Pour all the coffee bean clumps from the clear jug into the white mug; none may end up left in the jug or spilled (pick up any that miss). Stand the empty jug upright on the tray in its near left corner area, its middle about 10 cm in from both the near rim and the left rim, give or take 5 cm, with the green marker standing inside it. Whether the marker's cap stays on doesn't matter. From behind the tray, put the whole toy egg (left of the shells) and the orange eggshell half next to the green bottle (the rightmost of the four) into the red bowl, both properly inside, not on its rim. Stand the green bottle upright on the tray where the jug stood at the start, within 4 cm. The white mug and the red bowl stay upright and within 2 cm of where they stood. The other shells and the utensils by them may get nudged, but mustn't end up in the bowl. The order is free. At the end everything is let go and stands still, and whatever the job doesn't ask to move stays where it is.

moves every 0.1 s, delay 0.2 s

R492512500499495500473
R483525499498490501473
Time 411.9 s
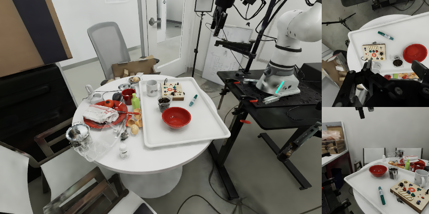C539 R566550446492598517492517402082e689461440

R481527499497489501475
R477534500497486500484
R474537500496484500493
R471540499496482501500
R477532499497486501500
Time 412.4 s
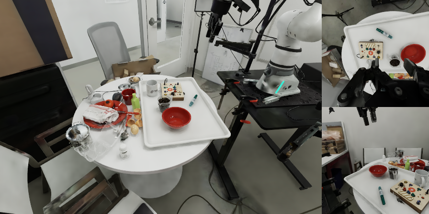C539 R561559445489598514504514401054e683459441

R476533498497486501500
R474534497496484501500
R471538497496482501500
R477531498496486501500
R475533497496486501500
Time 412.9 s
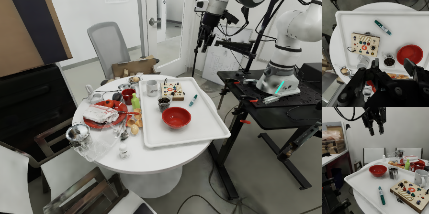C539 R553572445485599508522511403054e670457443

R472533497495485501500
R468536496495483501500
R472529498496486501500
R470531499497486501500
R467534498497485501500
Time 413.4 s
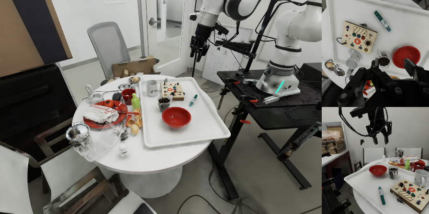C539 R547583445484599502537507407054e657457444

R464537498496483502500
R470530499497487502500
R468533501497486502500
R467535500497485502500
R464538499497483502500
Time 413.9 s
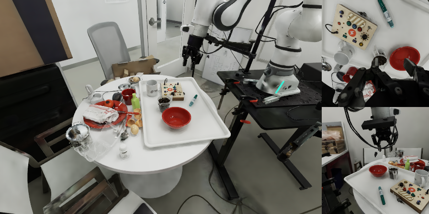C539 R539595444483598494552504415054e641460443

R468531499498486502500
R467533500498486502500
R467533500497486503500
R467533501496486503500
R469531501497487503500
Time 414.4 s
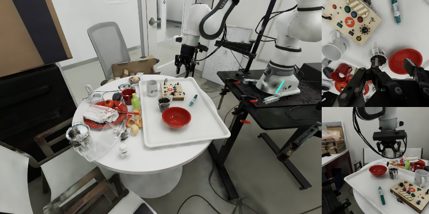C539 R531608444485598488567501426054e625467443

R474522502498491503500
R476518501498492503500
R479514499497493503500
R480512499497494503500
R482511500498495502500
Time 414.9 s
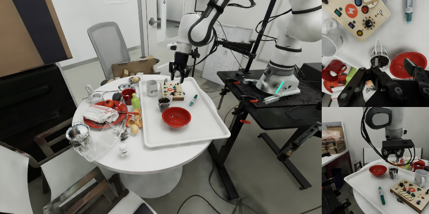C539 R525617444486598484576500435054e615473445

R483510500498495502500
R484509499498495502500
R485509499498496502500
R486509500498496502500
R488507500498497502500
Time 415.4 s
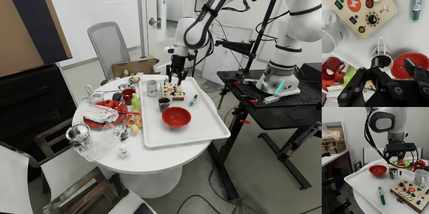C539 R521621444486597482579500439054e611476446

R489504500498497502500
R490502499498498502500
R491500499
R492499499
R492499499
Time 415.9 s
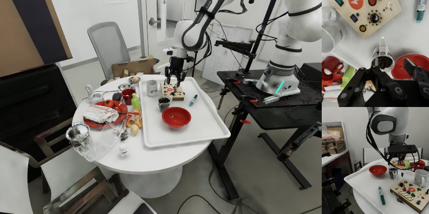C539 R520623444486597481581500441054e609478447

R494499500
R496500500
R498500500
hold
hold
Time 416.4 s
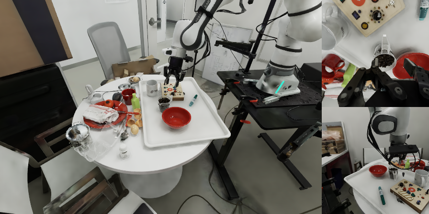C539 R518622444485597480581501442054e608478448

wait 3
R501508501496500502500
R501517501492500505500
R500529504488500509500
R500539508485501512500
R499543509485501512500
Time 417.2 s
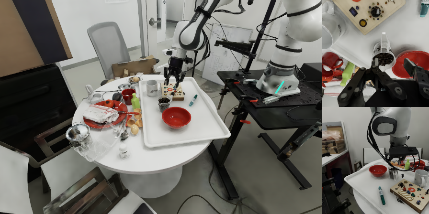C539 R518624442482595474581499442054e607480452

R497544508484500513500
R493537504488500510500
R491531500491501508500
R489525496496501505500
R490520491499500503500
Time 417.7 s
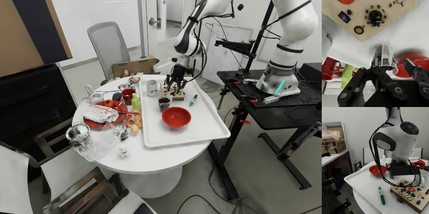C539 R519638446469584455581498442054e605493475

R491517489
R492515489
R495512493
R497509497
R499507499
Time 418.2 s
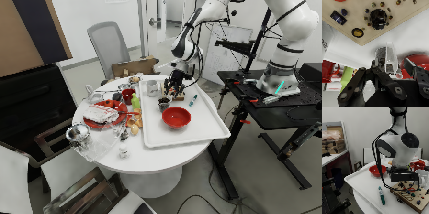C539 R517643443467581452581499441054e603501481

R499506499
R500505499503500500460
R501505499503500500460
R501505498502499500460
R501503498502499500460
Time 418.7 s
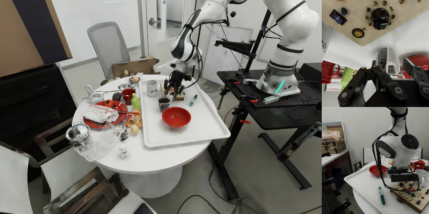C539 R516644443466581453581499441048e602502481

R501502500501500500465
R500501501501500500474
R501501502500500500475
R501501502500500500475
hold
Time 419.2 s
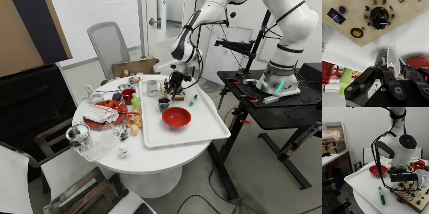C539 R516645442466582454581500442025e602502481

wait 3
R501484501
R501467501
R501444501
R503423500
R507408497
R512426495499499497490
R516426495500499496490
R515436510504497493490
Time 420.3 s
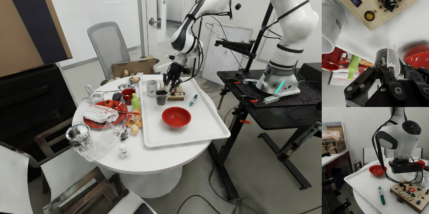C539 R511626444463581455580504441025e607490475

R511439526509496490490
R507455539513495488490
R504469544514496487490
R501482543514496487490
R502492530510498489490
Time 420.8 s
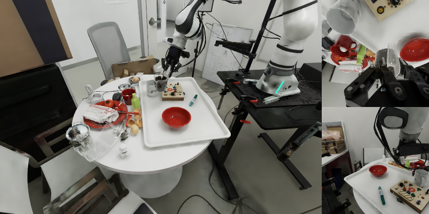C539 R510609453469587461583505445025e615478467

R500496531510498489490
R498498534511498488490
R494499541512497488490
R495500532509499490490
R493501534510499490490
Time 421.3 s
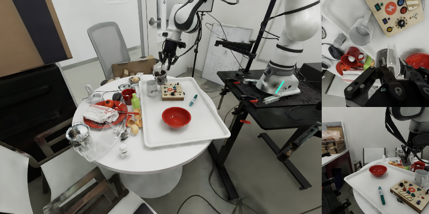C539 R508606468480595476587506451025e614477463

R493502538511498488490
R491502544514498487490
R493501535511499489490
R492501537511499490490
R493501541512499489490
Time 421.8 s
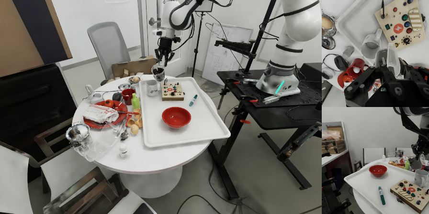C539 R505606480488598487589505455025e610481463

R492501547514499488490
R494500539512500490490
R492502536514500490490
R493503533515500490490
R494503532515500489490
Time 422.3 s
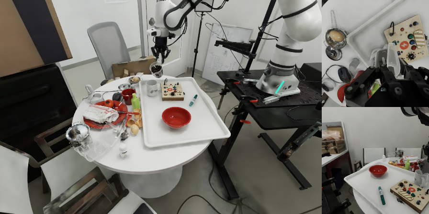C539 R501607493495600499592504460025e604486463

R495502527513500491490
R495504521514500491490
R496506516515499492490
R497506512516499492490
R498505510514500492490
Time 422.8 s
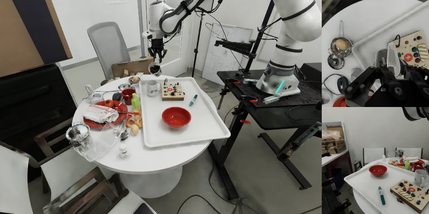C539 R497609500502599513594503466025e599492461

R500504510513501493490
R500503511513501494490
R501502512513501494490
R502501511512502494490
R503499511510503495490
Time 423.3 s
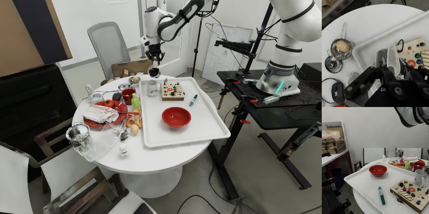C539 R494613500506597525596502472025e595497457

R504496512508504497490
R505494513507504497490
R506493514506505497490
R506493513505505498490
R507494513505505498490
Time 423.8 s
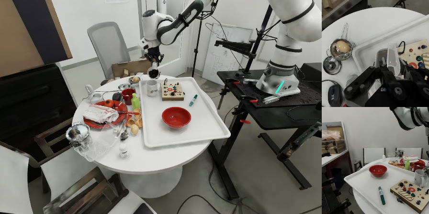C539 R493614499507595531597501475025e593499455

R505495510504504498490
R504497506503503499490
R502499502
hold
hold
